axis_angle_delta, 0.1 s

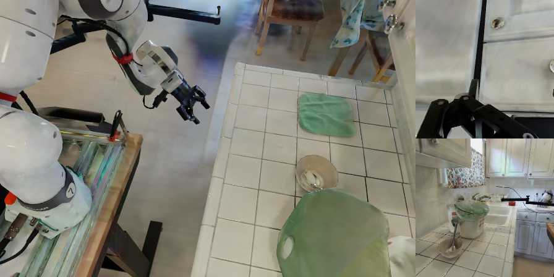R 301 471 -68, 67 -25 -70, 28 96 -7, 88. Camera 427 -226 831, -9 55 -83, 99 16 0

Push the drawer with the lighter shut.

done
